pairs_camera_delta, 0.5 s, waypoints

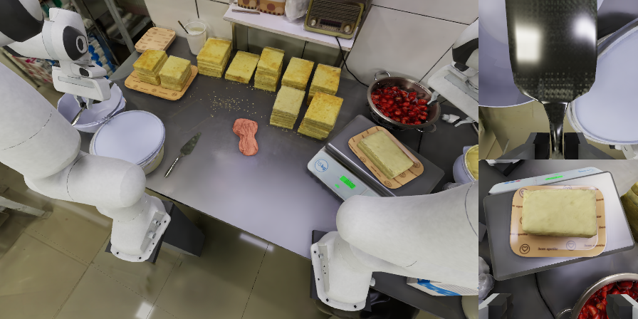R 619 -143 654, -11 53 84, -46 -78 43, 73. L -554 -196 784, -14 86 50, 96 24 -15, 11. Camera 802, -2 -47 -88

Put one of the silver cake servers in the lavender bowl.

R: position x=+0 y=+0 z=+0 grip=+3 | L: position x=-64 y=-5 z=+34 rotation rx=-10.1 ry=-3.8 rz=-1.3 grip=-11
